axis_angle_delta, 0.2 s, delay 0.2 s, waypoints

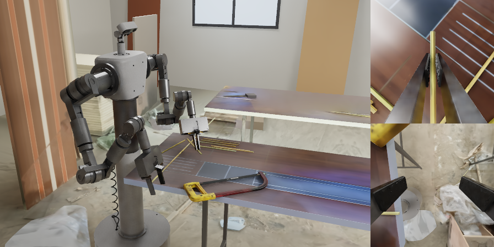R 400 -438 59, 27 -1 -96, -1 -100 1, 94. L 436 41 59, 31 -40 -86, -78 -63 1, 9. Camera 984 -1680 867, -32 88 -34, 94 34 0

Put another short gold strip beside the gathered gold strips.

right position: 0.0 0.0 0.0; rotation: 0.19 -0.64 -0.75 0.1
left position: 7.0 8.7 -0.5; rotation: 0.02 0.00 1.00 36.1; gripper: 0.0
